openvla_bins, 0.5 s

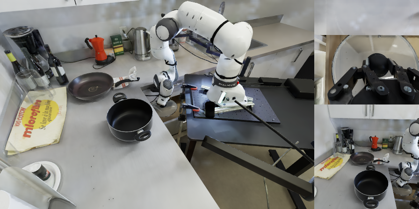R 46 -6 1348, -8 37 92, 92 -33 22, 47. Camera 1136, 0 -73 -68

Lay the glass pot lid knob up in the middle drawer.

121 141 174 162 131 136 17
